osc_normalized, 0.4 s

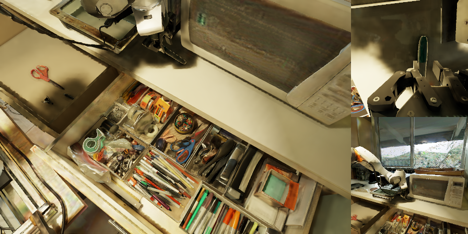R 686 -182 281, 28 2 -96, 96 -3 28, 34. Camera 312 -543 757, 34 29 -89, 64 -77 0

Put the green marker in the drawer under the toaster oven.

[0.017, 0.000, -0.056, -0.001, -0.006, 0.006, 0.23]
